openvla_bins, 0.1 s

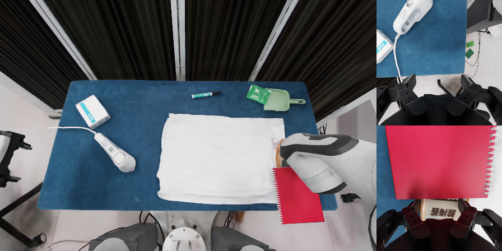R 436 159 829, -3 28 96, -100 4 -4, 72. L -497 113 603, -1 38 93, -6 92 -38, 85. Camera 858, 1 -38 -93

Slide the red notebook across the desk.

129 127 117 131 128 124 216 128 128 128 128 128 128 255
